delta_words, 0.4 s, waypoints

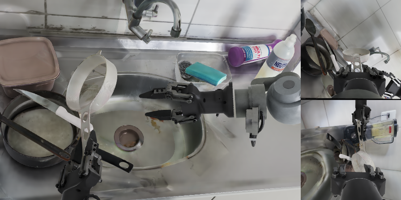R 129 634 466, -91 41 10, -40 -91 11, 62. L 7 649 373, 5 10 99, 58 -81 5, 37. Camera 976, 17 78 60, 98 -21 0

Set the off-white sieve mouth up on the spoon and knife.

R right 1 up 1 away 1 tipaway 0 close 1 L left 17 down 4 near 6 tipnear 1 ccw 7 tipleft 29 close 37
